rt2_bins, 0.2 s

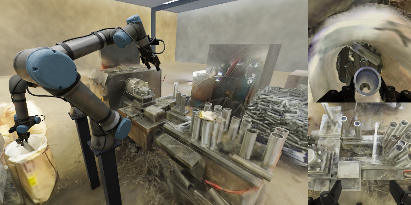R 370 -334 1352, 49 2 -87, 1 -100 -1, 88. L -472 668 594, -14 11 -98, 64 77 0, 44. Camera -240 -1058 1496, 60 71 -37, 76 -64 0

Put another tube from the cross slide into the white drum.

0 128 128 128 128 128 128 0 128 128 129 128 128 128 241
